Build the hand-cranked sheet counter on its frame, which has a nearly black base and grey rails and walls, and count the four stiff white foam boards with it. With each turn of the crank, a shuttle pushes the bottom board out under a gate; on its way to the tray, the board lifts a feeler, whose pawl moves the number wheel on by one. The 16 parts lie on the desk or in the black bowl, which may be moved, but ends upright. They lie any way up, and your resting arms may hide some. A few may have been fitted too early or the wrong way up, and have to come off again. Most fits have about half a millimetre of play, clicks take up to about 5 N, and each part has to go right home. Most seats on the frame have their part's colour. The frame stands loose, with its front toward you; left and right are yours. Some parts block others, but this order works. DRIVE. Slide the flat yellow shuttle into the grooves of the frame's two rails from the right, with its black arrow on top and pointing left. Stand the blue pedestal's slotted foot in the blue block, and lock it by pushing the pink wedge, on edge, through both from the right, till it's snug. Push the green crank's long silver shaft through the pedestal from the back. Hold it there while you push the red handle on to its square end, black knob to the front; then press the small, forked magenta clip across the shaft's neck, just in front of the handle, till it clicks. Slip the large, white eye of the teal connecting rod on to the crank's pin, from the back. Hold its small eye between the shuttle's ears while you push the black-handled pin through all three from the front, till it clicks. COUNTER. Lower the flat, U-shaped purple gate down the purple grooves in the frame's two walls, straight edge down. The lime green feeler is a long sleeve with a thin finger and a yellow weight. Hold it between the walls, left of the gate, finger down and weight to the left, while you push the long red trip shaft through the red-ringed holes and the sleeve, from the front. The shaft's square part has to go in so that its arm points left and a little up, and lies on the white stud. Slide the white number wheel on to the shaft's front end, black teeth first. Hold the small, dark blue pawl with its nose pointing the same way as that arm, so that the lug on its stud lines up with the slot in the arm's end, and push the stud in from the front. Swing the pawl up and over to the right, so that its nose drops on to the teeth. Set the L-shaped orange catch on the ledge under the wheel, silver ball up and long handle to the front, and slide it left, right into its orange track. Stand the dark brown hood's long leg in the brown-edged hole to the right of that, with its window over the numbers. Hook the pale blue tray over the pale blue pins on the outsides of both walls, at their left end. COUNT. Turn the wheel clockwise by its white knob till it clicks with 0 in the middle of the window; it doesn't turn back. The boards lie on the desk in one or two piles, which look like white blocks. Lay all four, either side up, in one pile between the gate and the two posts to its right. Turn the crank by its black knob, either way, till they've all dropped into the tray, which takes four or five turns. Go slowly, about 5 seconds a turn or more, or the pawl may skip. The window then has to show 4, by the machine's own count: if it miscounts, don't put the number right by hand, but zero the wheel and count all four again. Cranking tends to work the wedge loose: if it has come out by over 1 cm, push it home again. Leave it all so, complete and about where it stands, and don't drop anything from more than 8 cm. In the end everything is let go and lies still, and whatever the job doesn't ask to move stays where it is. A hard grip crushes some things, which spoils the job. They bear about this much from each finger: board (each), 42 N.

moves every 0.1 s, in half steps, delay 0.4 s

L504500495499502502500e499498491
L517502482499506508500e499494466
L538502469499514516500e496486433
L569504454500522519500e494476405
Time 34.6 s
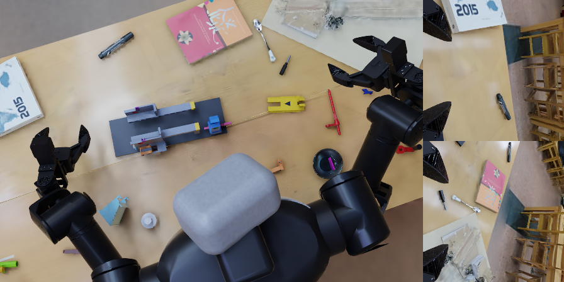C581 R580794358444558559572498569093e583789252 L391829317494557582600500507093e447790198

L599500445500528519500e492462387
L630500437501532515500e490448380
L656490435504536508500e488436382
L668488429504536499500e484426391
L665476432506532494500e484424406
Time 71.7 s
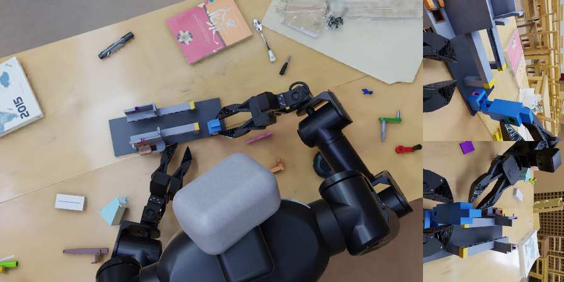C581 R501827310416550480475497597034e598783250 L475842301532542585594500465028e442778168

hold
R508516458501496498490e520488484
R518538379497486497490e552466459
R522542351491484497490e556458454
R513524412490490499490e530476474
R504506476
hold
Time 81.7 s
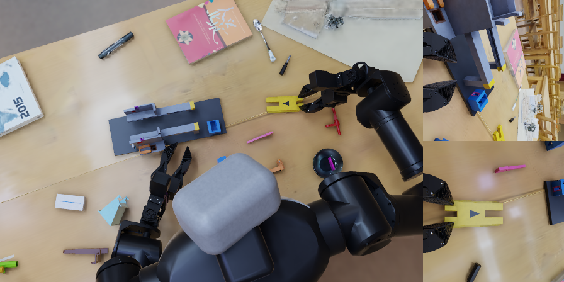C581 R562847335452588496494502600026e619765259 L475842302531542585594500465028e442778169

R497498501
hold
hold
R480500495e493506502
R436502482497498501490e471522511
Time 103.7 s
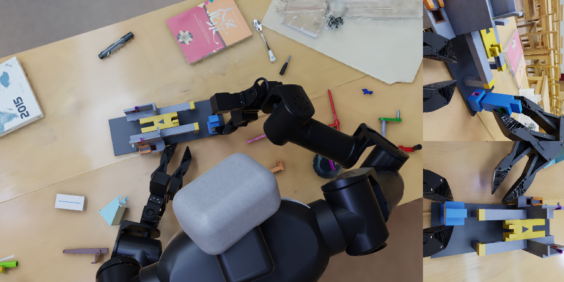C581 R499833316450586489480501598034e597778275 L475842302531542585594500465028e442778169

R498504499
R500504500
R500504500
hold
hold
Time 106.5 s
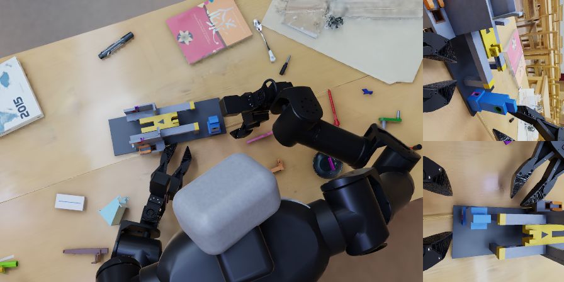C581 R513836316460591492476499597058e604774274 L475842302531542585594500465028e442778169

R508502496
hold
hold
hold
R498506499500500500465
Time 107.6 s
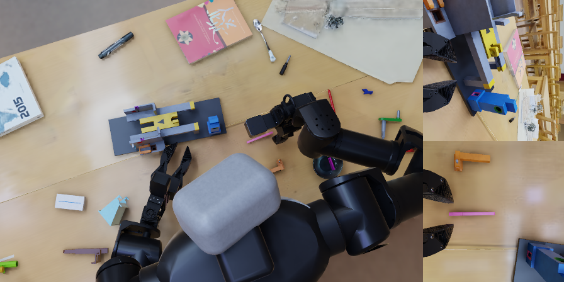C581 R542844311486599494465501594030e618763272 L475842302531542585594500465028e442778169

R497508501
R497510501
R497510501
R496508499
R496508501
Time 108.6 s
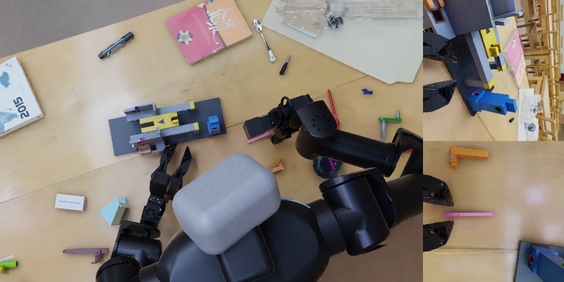C581 R541848311486599494465501594024e617765271 L475842302531542585594500465028e442778169

R497500501500500500485
hold
hold
hold
hold
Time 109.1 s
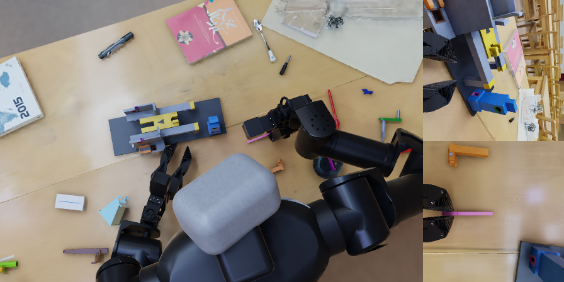C581 R541849311487599494465501594006e616765271 L475842302531542585594500465028e442778169

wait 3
R487494508499504504496e493506502
R461484521499510510496e482516504
R456478525500510513496e479518506
R474486514500504506496e488510504
R494496504
hold
hold
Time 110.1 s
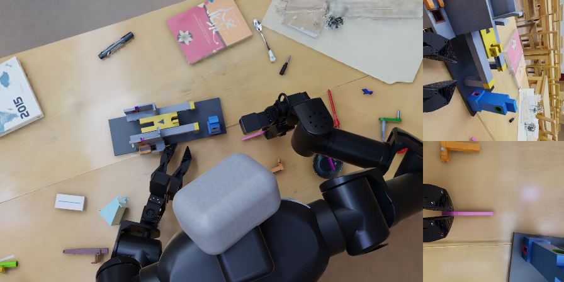C581 R537848312483598493468501595006e614767271 L475842302531542585594500465028e442778169

hold
R476502515498508506495e486512504
R431500542496518518495e455532514
R417496550497520520495e447534518
R457494532499512510495e471516511
R490496511
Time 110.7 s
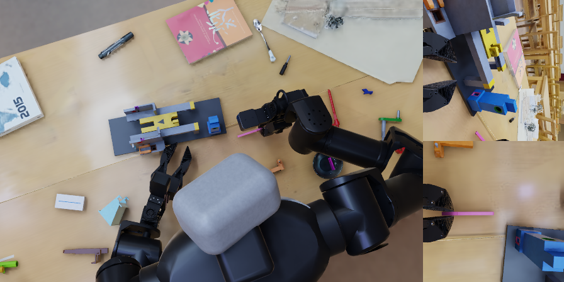C581 R533846314480598493471501596006e612769272 L475842302531542585594500465028e442778169

hold
hold
hold
hold
R498500499
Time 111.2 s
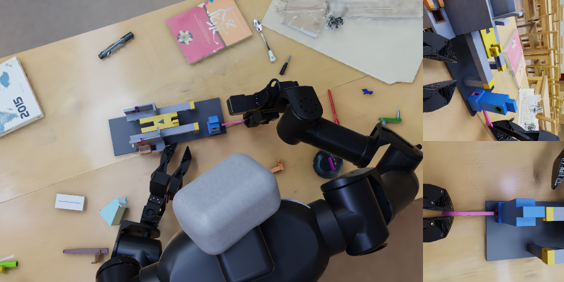C581 R522846321470595494481500598006e605773275 L475842302531542585594500465028e442778169

R496500499
R494500498
R492500497
R492500497
R494500500
R494502498
R494502498
R492500497
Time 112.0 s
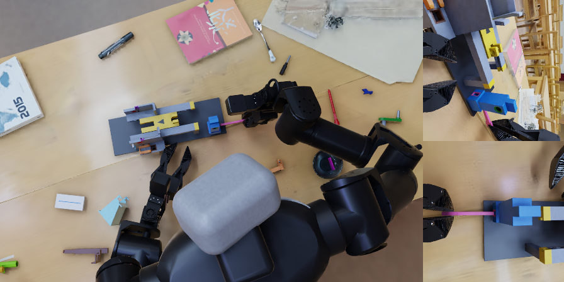C581 R521846321470595494481501598006e604774275 L475842302531542585594500465028e442778169

R494500500
R494500500
R494500500
R494500500
R492500499
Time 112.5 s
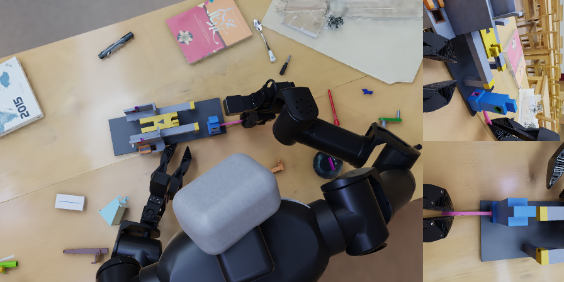C581 R519846320470595493481501598006e603774275 L475842302531542585594500465028e442778169

R492500499
R494500500
hold
hold
hold
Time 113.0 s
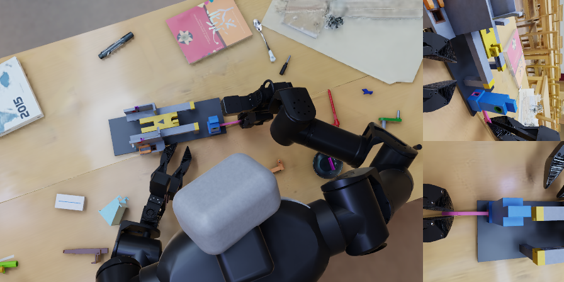C581 R518846320470595493481501598006e602775276 L475842302531542585594500465028e442778169

hold
R492500499
R484500497
R482500496
R488500498
R490500499
R488500498
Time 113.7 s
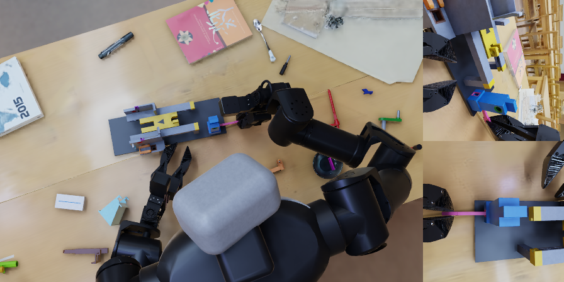C581 R516846320470595493481501598006e600776276 L475842302531542585594500465028e442778169

R486500497
R488500498
R492500499
R492500499
R492500499
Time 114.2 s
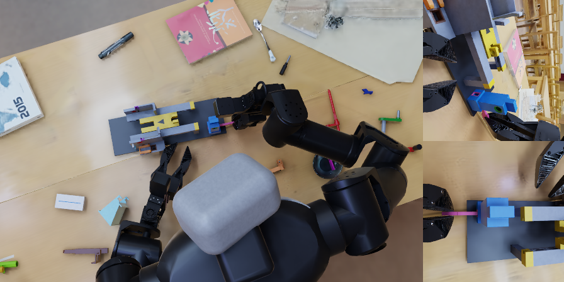C581 R513846319470595494481501598006e598777277 L475842302531542585594500465028e442778169

R490498499
R490498499
R490500499
R490500499
R494500498
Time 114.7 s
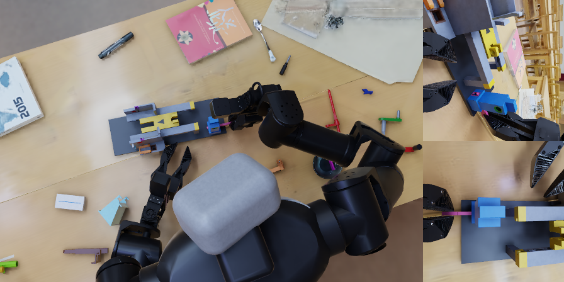C581 R511846319470595493481501598006e596777278 L475842302531542585594500465028e442778169

R496500499
R496500499
R496500499
R496500499
R496500499
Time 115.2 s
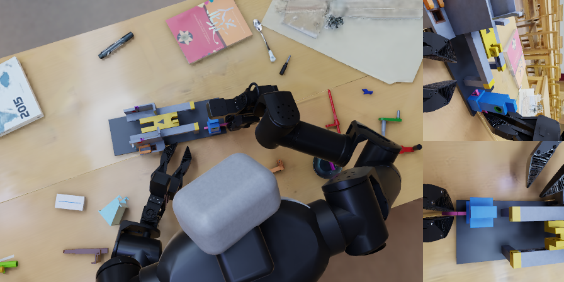C581 R509846318470595494481501598006e594778278 L475842302531542585594500465028e442778169

R496500499
R496500501
R494500500
R496500499
R496500499
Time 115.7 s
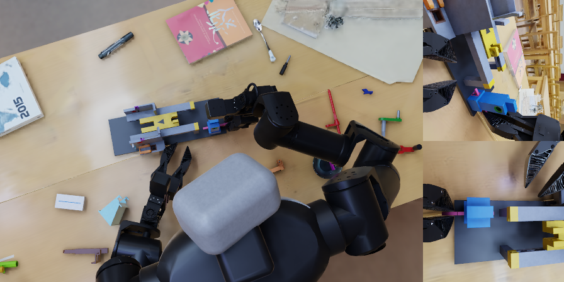C581 R508846318470595494481501598006e594778278 L475842302531542585594500465028e442778169

R496500499
R496500499
R496500499
R496500499
R496500499
R496500499
R496500499
R496500499
R496500499
R496500499
hold
R498500499500500500514
R500500500500500500507
R504488501
R510478501
R511476504
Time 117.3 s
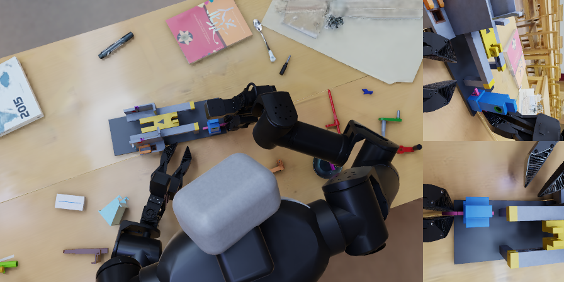C581 R508846318470595493481501598006e593778279 L475842302531542585594500465028e442778169

R507486504
R505496504
R506500502
R504500501
R504500499
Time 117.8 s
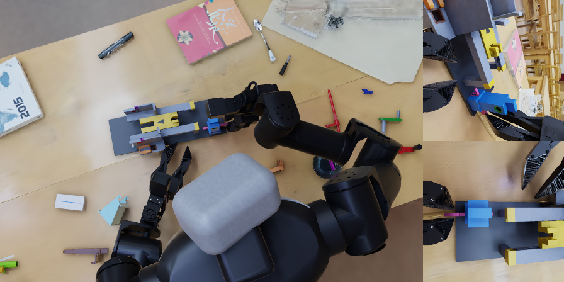C581 R508843318470595493481501598012e594777279 L475842302531542585594500465028e442778169

R504500499
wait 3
R508502503501498498500e506496502
R523506508503494497500e519486506
R544512515504488493500e535472514
R566516525508482490500e550458519
R584516531508480488500e562444521
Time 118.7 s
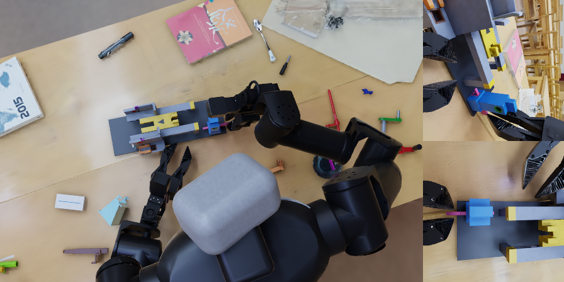C581 R509842318470595494481501598012e595776280 L475842302531542585594500465028e442778169

R603514531506480487500e571428522
R614506533506480489500e576414520
R622496531506482489500e575400515
R626486528503484491500e571390509
R623474523502488494500e563384501
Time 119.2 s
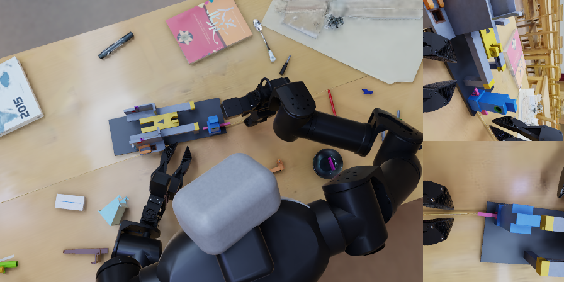C581 R524846323478597494467498594012e606766284 L475842302531542585594500465028e442778169

R619460522e556382490
R610450519502500501500e546382482
R593444517502502505500e538388477
R583440518502506505500e526398473
R568440517504508506500e519412470
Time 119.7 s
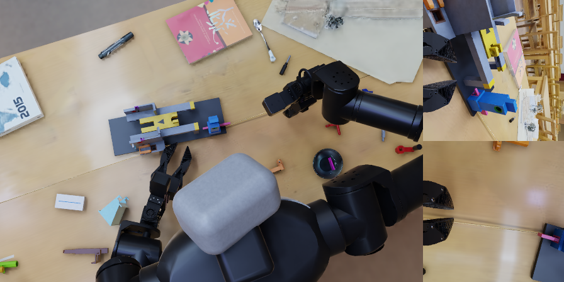C581 R554842329484599494453498588012e624740286 L475842302531542585594500465028e442778169

R550446515506508506500e511426474
R537460509503506503500e505446480
R521476505501504503500e502470488
R508490503e502488494
hold
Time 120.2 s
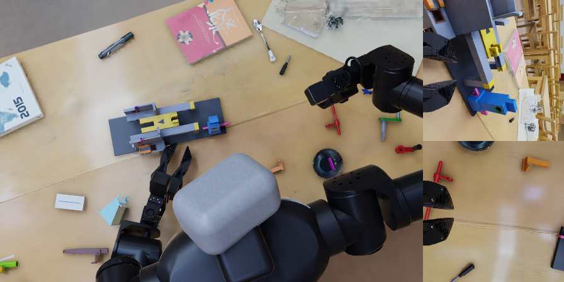C581 R575827332479598497457493590012e632714280 L475842302531542585594500465028e442778169

hold
hold
hold
R510510497500504500500e501498498
R546532490498514499500e501494496
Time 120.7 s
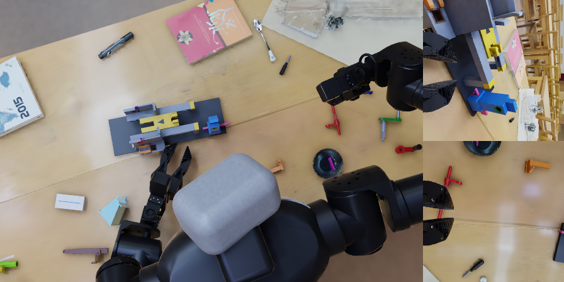C581 R579823333477597498459492591012e633707277 L475842302531542585594500465028e442778169

R598558479496528499500e501486490
R649574466496540494500e502480488
R689574455498546487500e500476487
R710558449502546482500e500474487
R709534447505542479500e500474487
R679514453507532479500e499478491
R615504466505518487500e499486496
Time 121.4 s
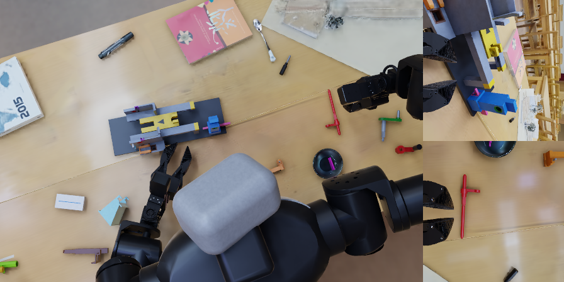C581 R595832331476597503477492597012e633705276 L475842302531542585594500465028e442778169

R546502482500508494500e500496500
R509502492
hold
hold
hold
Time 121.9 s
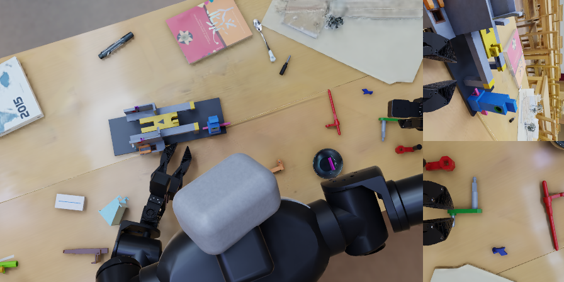C581 R640840321494599514507487599012e633699273 L475842302531542585594500465028e442778169

R500508500500500500512
R497514501500498500512
R496518501499498502510
R497512501
R497512501
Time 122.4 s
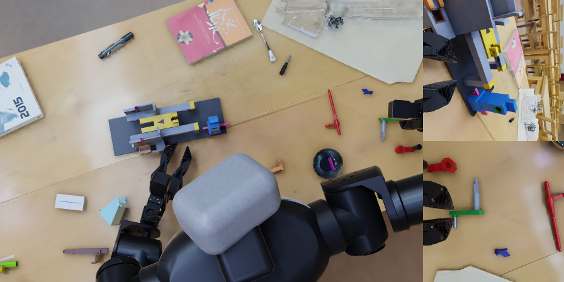C581 R640840321494599514508487599013e633699273 L475842302531542585594500465028e442778169

R496514499
R496514499
R497512501
R497512501
R497510501
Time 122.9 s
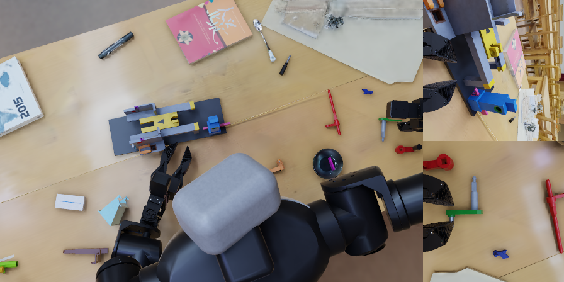C581 R639843321493599514507487599024e634702274 L475842302531542585594500465028e442778169

R497510501
R497510501
R497510501
R497510501
R497510501
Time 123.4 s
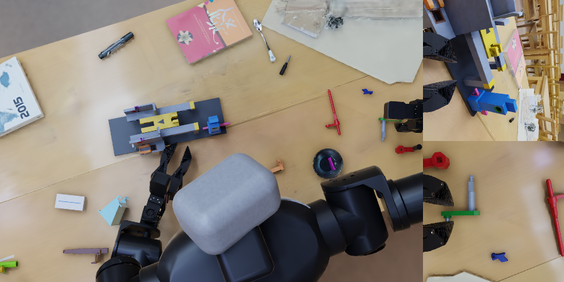C581 R638846321493599513507487599024e634704274 L475842302531542585594500465028e442778169

R498508499
R500508500
R500510500
R500512500
R500508500
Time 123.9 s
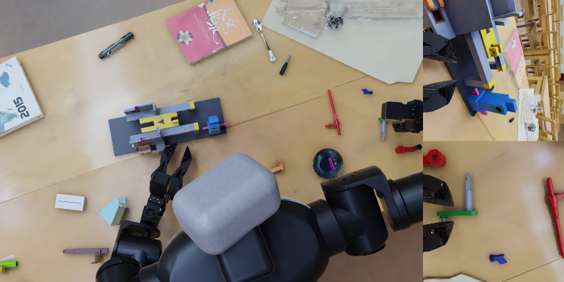C581 R638848321493599513507487599024e634706275 L475842302531542585594500465028e442778169

R500504500500500500477
R500502500500500500477
R500502500500500500484
R500502500500498500493
R500502500500498500493
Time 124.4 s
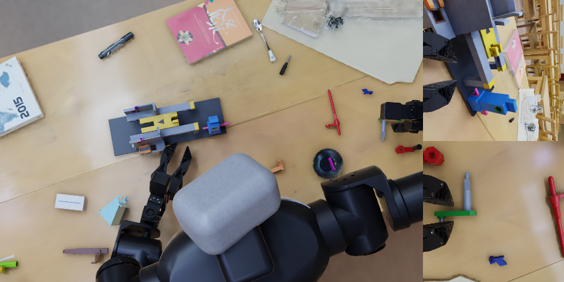C581 R638849322493599513507487599021e634707275 L475842302531542585594500465028e442778169

R498502499500500500493
hold
hold
hold
hold
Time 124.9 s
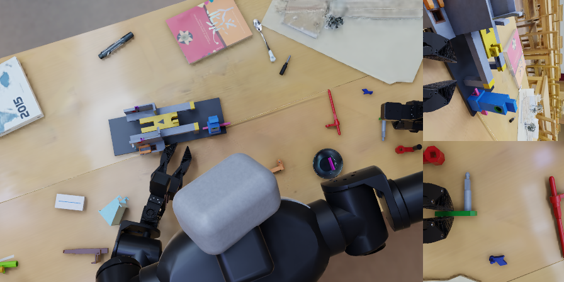C581 R638849322493599514507487599008e634707275 L475842302531542585594500465028e442778169

R461480529501498504493e500492500
R380426586506494515493e496470499
R316368625510486520493e494450494
R342374602511484517493e494456492
R422434547508490509493e498478495
R486484510
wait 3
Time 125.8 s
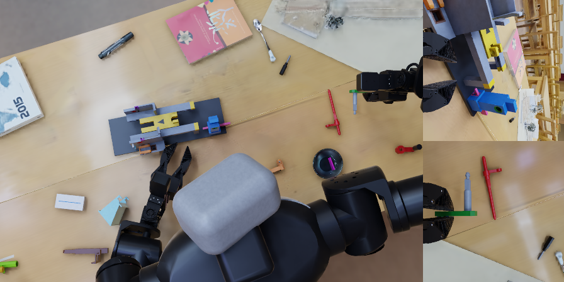C581 R609830340481597516501484599008e633700274 L475842302531542585594500465028e442778169

R495504502e501506503
R473516504497500503493e502524507
R437532506495500509493e504548514
R403544511495498513493e501572522
R372550515495496515493e494588530
R344548516492494516493e483602538
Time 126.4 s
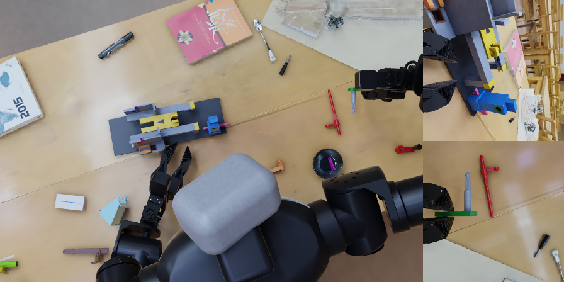C581 R608830340481597516501484599008e633702275 L475842302531542585594500465028e442778169

R319538516491490520493e469606548
R300524516491488520493e454606554
R292510513492488518493e440602558
R286492507494486519493e427592558
R294476501494484517493e419578557
